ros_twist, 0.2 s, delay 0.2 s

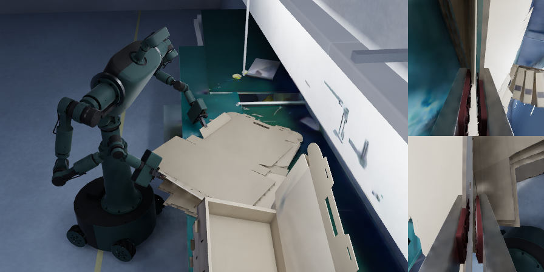R 260 -240 102, 45 51 -73, -24 -71 -66, 4. L 273 304 53, 66 -57 -49, 49 -16 85, 4. Camera 910 -1477 1277, -28 78 -56, 94 34 0

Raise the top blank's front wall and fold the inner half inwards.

right_twist: {linear: {x: 0.011, y: 0.040, z: 0.034}, angular: {x: -0.45, y: 0.15, z: 0.00}}
right_gripper: {position: 0.000}
left_twist: {linear: {x: 0.000, y: 0.000, z: 0.000}, angular: {x: 0.00, y: 0.00, z: 0.00}}
left_gripper: {position: 0.000}
